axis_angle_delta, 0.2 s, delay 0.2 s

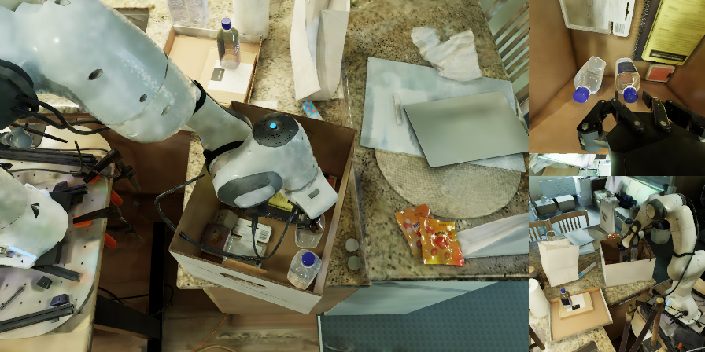R 640 -22 173, 29 -7 -95, 24 97 0, 58. Camera 499 -314 976, 3 45 -89, 100 -7 1

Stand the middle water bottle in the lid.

position: -0.4 -0.1 0.1; rotation: 0.48 0.87 -0.14 0.3; gripper: 1.2
